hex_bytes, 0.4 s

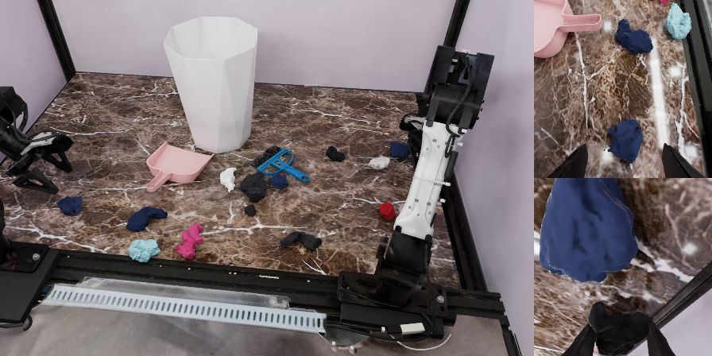R 394 744 836, -2 100 -5, 92 3 38, 44. L -457 676 709, 61 79 -9, -13 -1 -99, 64. Camera 767, 0 69 72, 100 0 0

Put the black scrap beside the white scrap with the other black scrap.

7395226C17FB8088649B880080080080080080054A
